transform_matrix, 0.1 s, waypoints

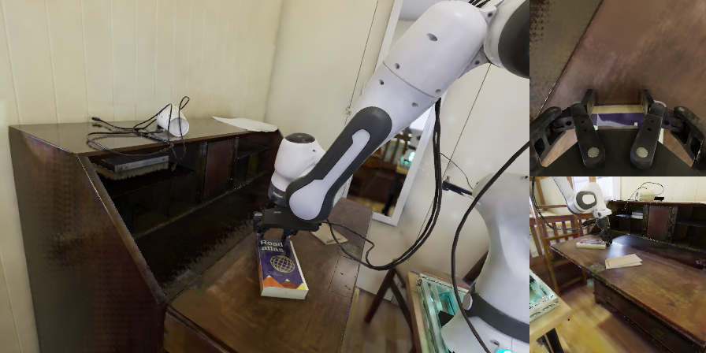R 518 -71 5, 12 -24 -96, -88 -48 1, 64. Camera 341 583 428, 32 -89 -32, -91 -39 17
matrix: 0.467 -0.877 0.116 0.518 -0.844 -0.481 -0.238 -0.071 0.264 0.014 -0.964 0.005; gripper: 0.064

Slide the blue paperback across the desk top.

matrix: 0.486 -0.866 0.119 0.483 -0.840 -0.500 -0.210 -0.019 0.242 0.002 -0.970 0.008
